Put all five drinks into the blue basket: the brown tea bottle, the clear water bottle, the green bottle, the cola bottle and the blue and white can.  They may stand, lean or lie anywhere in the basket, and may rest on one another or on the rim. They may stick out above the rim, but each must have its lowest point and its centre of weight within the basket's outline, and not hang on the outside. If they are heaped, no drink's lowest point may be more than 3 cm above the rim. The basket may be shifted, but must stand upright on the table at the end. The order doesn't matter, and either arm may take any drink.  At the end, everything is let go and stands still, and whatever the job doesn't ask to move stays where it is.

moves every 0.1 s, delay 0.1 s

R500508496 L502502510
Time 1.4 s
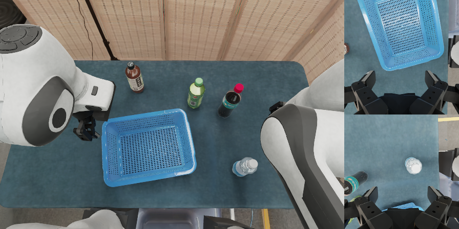C567 R566639288499600499489499401085e553555170 L443639300502600500489500401085e428556184

R501516492501500499500 L503505521500500502500
R502536482501500499489 L507510544
R503553473501500499489 L510517564
R504566466501500499483 L513523582497500502493
R505571463501500499493 L514528594496500502493
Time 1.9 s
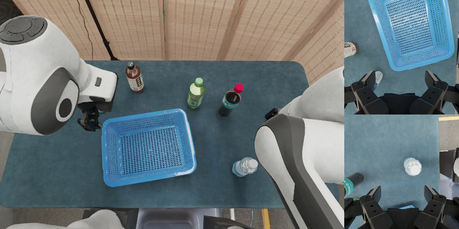C567 R565650284499600499489498401073e553555170 L445640313502600504489505401084e429552196

R506559469502500499492 L515531600495500502488
R506546476 L516531602495499502495
R506526485 L516530602496499502491
R506512491502499498500 L516528601497499502500
R506504495 L515529596498499502494
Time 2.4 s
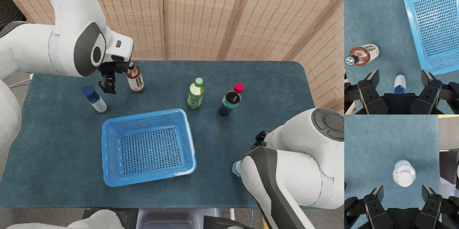C567 R565667277499600499488498401066e552556169 L450648343502600502489502401070e433548228

R506501496 L514531591
R506501496 L510532572
R506501495 L507533554
R505501495 L504524532
R503501496 L502513518
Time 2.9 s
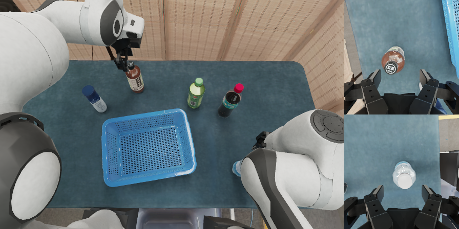C567 R566667277500600499488499401066e552556169 L454659370502600501489501401066e437556256

R501501497 L501504509
L500499504
L499500502
hold
hold
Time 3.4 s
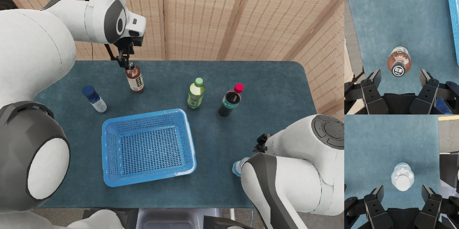C567 R567667276501600500489501401066e552557167 L454660373501600501490501401066e437559260

hold
hold
hold
hold
hold
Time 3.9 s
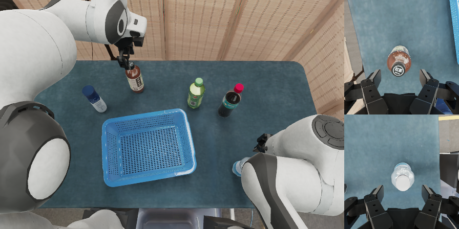C567 R567667276500600500489501401066e552557167 L454661373500600501490501401066e438559260

hold
hold
hold
hold
hold
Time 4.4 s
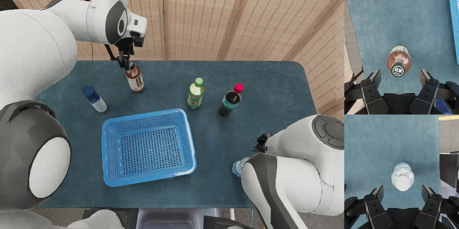C567 R567667276500600500489501401066e552557167 L454661373500600500490500401066e438559261

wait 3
R500510500
R500521500
R500530499
R500537497
R500532497
R500524498
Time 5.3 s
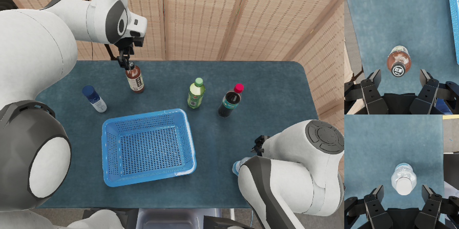C567 R567673276501600502489502401066e552555170 L454661373500600500490500401066e438559261

R500514499498500501460
R500507500499500500460
R500504500499500500460
R500502500500500500460
R500502500500500500467
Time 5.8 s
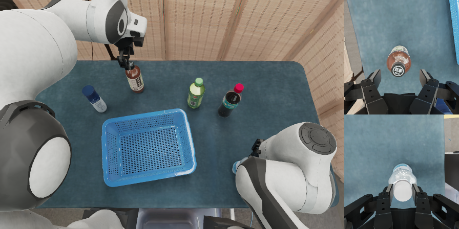C567 R567678276500600500489500401030e553553175 L454661373500600500490500401066e438559261

R500502500500499500472
R500501499500499500473
R500501499499500500473
R497490500
R494478500
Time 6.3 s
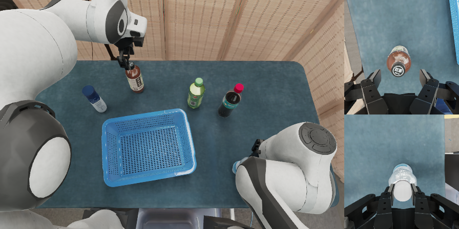C567 R567677276500600501489501401027e553553175 L454661373500600500490500401066e438559261

R478456503
R462435508
R441419513
R426412514504502500490
R416414512504502501490
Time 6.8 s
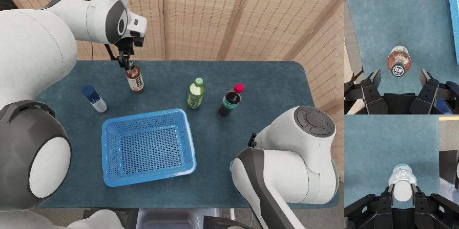C567 R556663279501600497491497400027e554555171 L454661373500600500490500401066e438559261

R414418509504502501490
R410431508502503502490
R406442508501503502490
R401462509500503502490
R396479511498503502490
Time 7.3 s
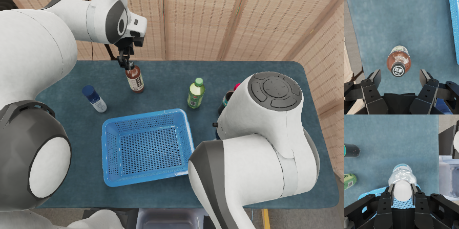C567 R529642284502600503492503400027e555556168 L454661373500600500490500401066e438559261

R406510511496503502490
R417535511496503502490
R439560509496503503490
R457575505496503503490
R473566501497503503490
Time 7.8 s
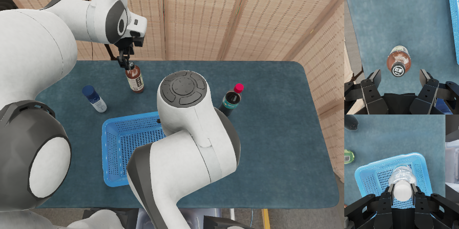C567 R500654289502600502492502400027e550550186 L454661373500600500490500401066e438559261

R484553497498504503490
R490527497499504502490
R493506498500504501490
R494492499502504501490
R494487500503504500490
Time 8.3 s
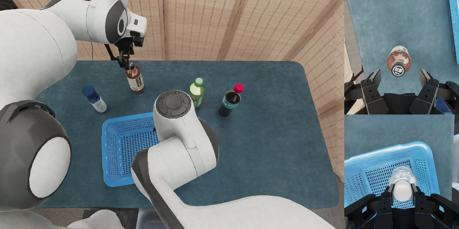C567 R497671288500600498492498400027e547548200 L454661373500600500490500401066e438559261

R494487500503504500490
R495487499502504500490
R496487499502503500490
R498488499
R501491498
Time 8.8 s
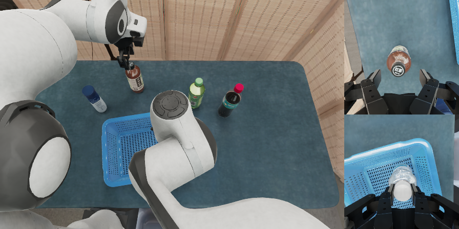C567 R496670289500600500490500400027e547548199 L454661373500600500490500401066e438559261

R502494496
R502498496
R501501497
R501503498
R501504499
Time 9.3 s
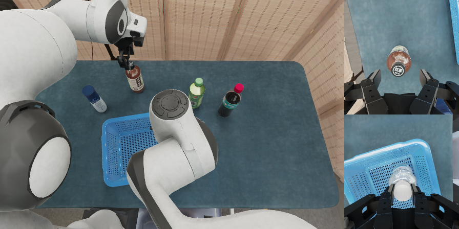C567 R496667288500600501489501401027e547548196 L454661373500600500490500401066e438559261

R501503499
R500503500
R500503500
R500502500
R499502501
R499501501
R499501501
R499501501
R499501501
R499501501
R499501501
R499501501
R499512502 L499510502
R499523502 L497520504
R499531501 L497529505
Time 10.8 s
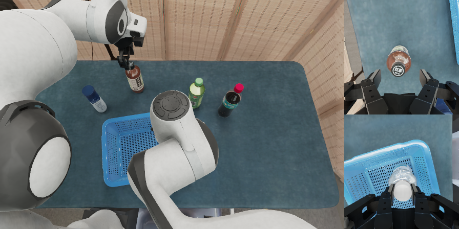C567 R496668288500600501489501401027e547548197 L454661373500600500490500401066e438559261

R499535500 L498535505
R499529501 L499530504
R499521502 L500523502
R500511504 L500512501501501500460
R502509502 L499504500501501500460
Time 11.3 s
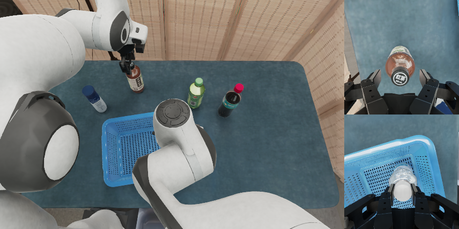C567 R496676288498600500489500401027e546548203 L453672374500600499490499400064e438562265

R502510502 L499500500501501500460
R502510501 L499499500501501500460
R502510501499500498514 L499499500501501500468
R502510501499500498507 L499499500501501500472
R502509501499501498509 L499499500501501500472
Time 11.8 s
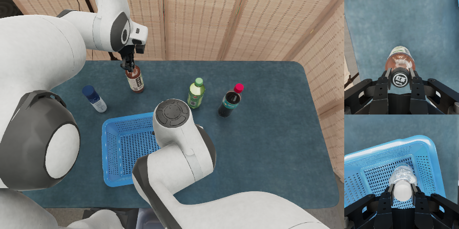C567 R496676288499600501490501400033e546548203 L453672374500600499490499400028e438562266

R502508501 L499499500501501500472
R502495502499501499531 L499487496
R503481503500501500530 L499474493
R516464513500501500529 L500453474
R528448523500500500516 L501433456
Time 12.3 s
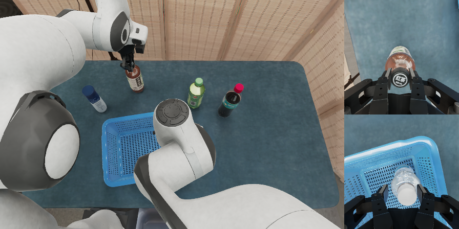C567 R496678289500600500489500401056e546548205 L453670374500600499490499401028e438561264

R547442537 L503421432
R561441547 L505417415
R569447551 L510423402
R570453550 L513433395
R567457549 L518454390
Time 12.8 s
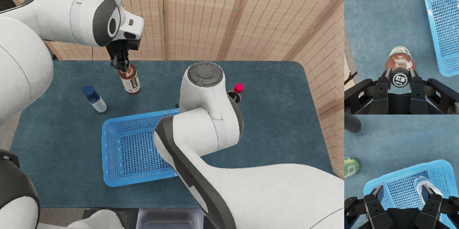C567 R518663308500600501487501401066e549548205 L454643352499600499488499401028e435551238

R563460550 L522471387
R560463552498497500500 L527490386501497498490
R559465555497497500500 L530502386501497498490
R558470556497497501500 L532520392501497497490
R556474556497497501500 L533533398501497497490
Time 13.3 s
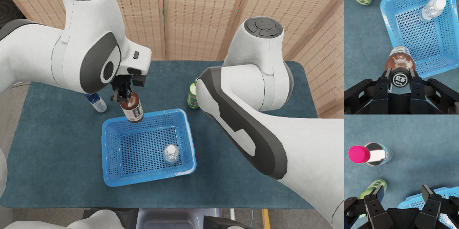C567 R544652327501600502486502401066e552548214 L463639315498600499487498401028e431549205

R544485545497497501500 L532547409502497497490
R531494534498497501500 L531555420503497498490
R513495519498497501500 L524551441503497498490
R501492508498496501500 L517544459503497498490
R495486502499496500500 L510524478503496497490
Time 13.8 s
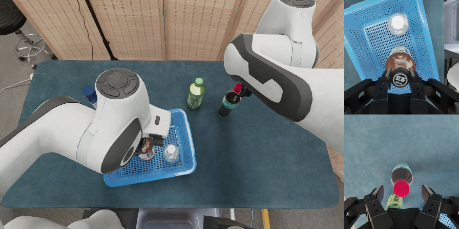C567 R558653340500600500486500401066e557550226 L473657288497600498486497401028e426554188

R495482499500496500500 L507509490503496497490
R495480498500496500500 L507498496502496496490
R494481497500496500500 L508493498502497496490
R495483496 L508493498502497497490
R496486495 L507493498502497497490
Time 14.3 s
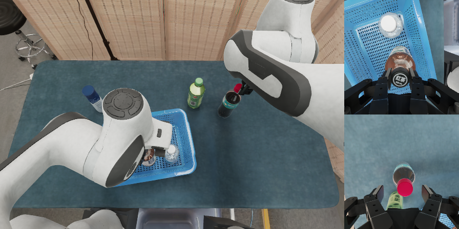C567 R558652342500600500488500401066e557550228 L473662285498600498487498401028e426554186

R498491494 L506494498502497497490
R500495495 L505495498502498498490
R501499496 L502498497
R501502497 L500500497
R500504497 L499502498
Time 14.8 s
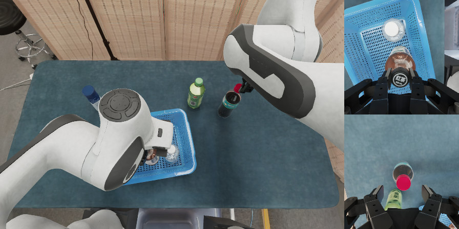C567 R557648341501600500490500401066e556550226 L475660285501600500489501401028e425556184

R499504497 L499502499
R498503498
R498501500
hold
hold
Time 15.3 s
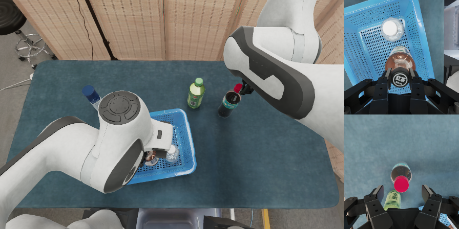C567 R557649340501600499490499401066e556550226 L475661284500600500490501401028e424556183

hold
hold
hold
hold
hold
hold
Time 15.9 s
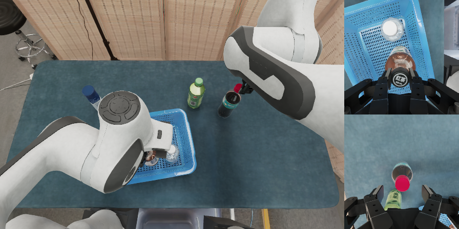C567 R557649340501600500490500401066e556550226 L475661284500600500490501401028e424556183

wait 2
R501510500 L500512501
R501520500 L500524501
R501527500 L500533500
R501532501 L500538499
R501527503 L500532498
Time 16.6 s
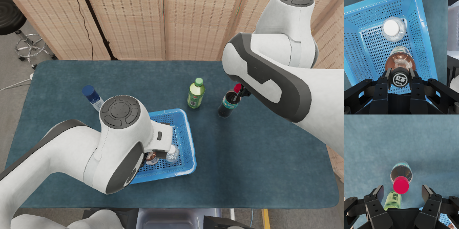C567 R557654339500600501490501401066e556550226 L475666285501600502490502401028e425555186

R501522505 L501523498
R501515507499501500460 L501514499
R502510508499501500460 L501507499
R502507508499501500460 L500508498
R502506508499501500460 L500508498
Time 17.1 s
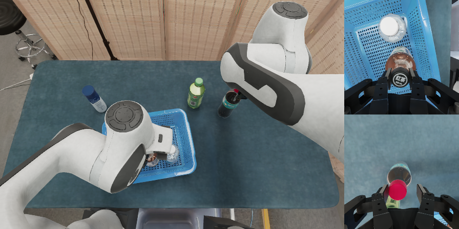C567 R557658338500600501489501401041e556550227 L475670285501600502490502401028e427553189

R501506508499500500467 L500508498498500501514
R501506507498500500470 L500508498498500501506
R501506507498500500470 L500507497498500501509
R501506507498500500470 L499507497
R497494504 L497493499498500501532
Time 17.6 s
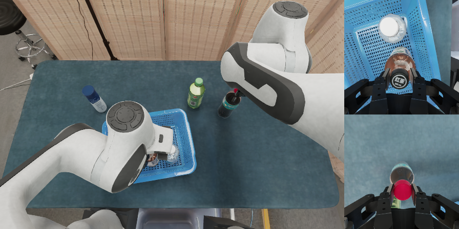C567 R557658339500600501489501401030e556550227 L475671285500600501490501401036e427553190

R493482500 L495481501498500501529
R477461491 L482465514499500500528
R461440483 L470450529500500500515
R443421475 L449453549501500500505
R432408467503501500490 L431462562
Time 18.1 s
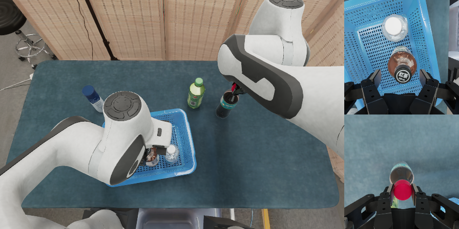C567 R550652339499600497490497401030e555550225 L472665290502600499491499400067e428552193

R428404460504502499490 L421476568501501502507
R429407455504502499490 L419489570500502503505
R427420452503502499490 L421497572499502503509
R424433451503502499490 L423501576499502503505
R421455451502502499490 L423502578499503504508
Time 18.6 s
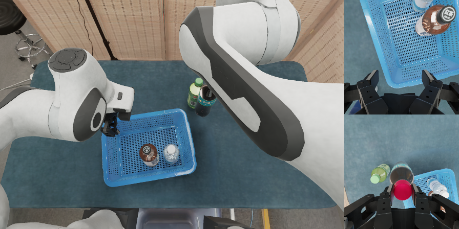C567 R521625326499600498491498400030e551548213 L446660314503600501492501400079e430549205

R418472450 L422501579499503504500
R430505456 L423502577499503504505
R444531462 L424504575500503504500
R467557472502502499490 L437508560500503504500
R483575482503502500490 L450511546500502504500
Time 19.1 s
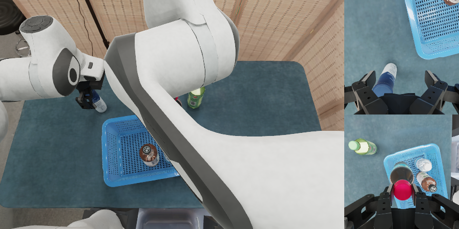C567 R495626314500600498491498400030e548548208 L424665337503600500492500400084e430548230

R495569490502503500490 L468505528500502503500
R500556494502503500490 L480496515501502503500
R501528496502503500490 L485487508502503502500
R501505498504502499490 L487481504502503502500
R500491499504502499490 L487480503502503502500
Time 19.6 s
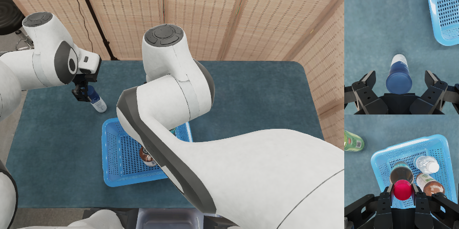C567 R492652310499600496490496401030e547548213 L417672345502600498491498400084e429551243

R500485499505501499490 L487480502502502502500
R500485498505501499490 L488482500
R501485498505501499490 L490486496
R501486497504501498490 L494491494
R503488497504501498490 L498496494
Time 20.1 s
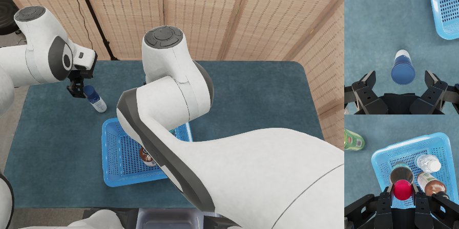C567 R491651311498600498490498401030e546548213 L414667347500600501490501401084e429551242

R504492497502501498490 L501500496
R506497497 L502503497
R507502497 L502504498
R506505498 L502504498
R505505499 L502503499
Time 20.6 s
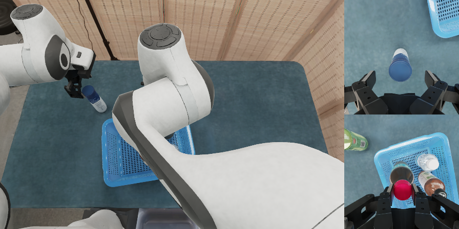C567 R491648310500600500489500401030e547548210 L414666346500600500489500401084e429550240

R503503501 L501502501
R501501502 L501501502
R500499502 L501500502
R499499502 L501500502
R498499502 L501500502
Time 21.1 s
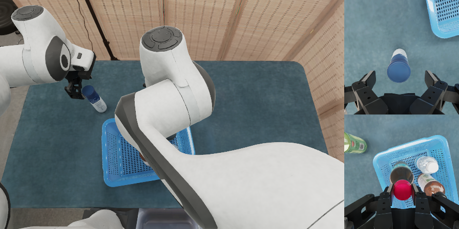C567 R492649310500600500488500401030e547548210 L414667345500600499489499401084e429550240

R498499502 L501500502
R498499502 L501500502
R498499502 L501500502
R498499502
R498499502
R498500501
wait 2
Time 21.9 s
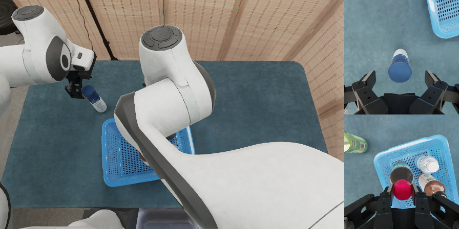C567 R492648310500600500488500401030e547548210 L414667346500600500489500401084e429550241

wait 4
R499511501 L497514501
R499522501 L494528501
R499528501 L494539501
R499533501 L494546501
R499528501 L494538501
R500521500 L495527502
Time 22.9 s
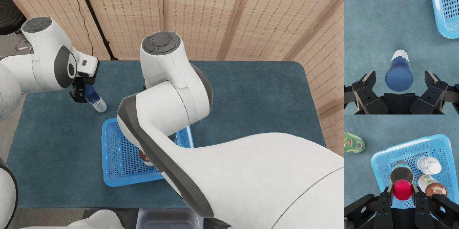C567 R492655310500600498490498401030e546548213 L414677345499600500489500401084e429552245

R500512500 L495514502500500498460
R501509498 L496505502500500498460
R501509498 L496500502500500498460
R501509498 L496499502500500498460
R501509498502501500514 L496499502500500498460
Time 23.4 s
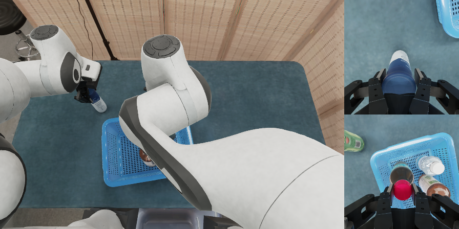C567 R492656311500600498490498401030e546548215 L413681346498600500489500401047e429553248

R501510498502501500506 L496499502500500498460
R501509497502501500508 L497498502500500498460
R502508496 L498498502500500498460
R504494497500501500530 L500486501
R504479500500500500528 L501474500
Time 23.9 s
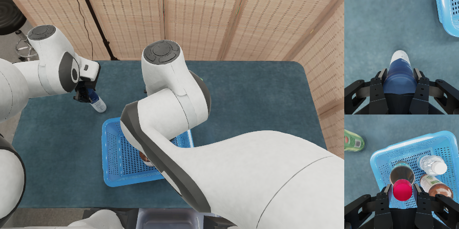C567 R492658310500600500489500401038e546548215 L413681346499600500490500401045e429552248

R513461515500500500527 L509449491
R522446527500500500514 L517426481
R539453547 L528409467
R551467563 L537401455
R557491572498498500500 L547413441
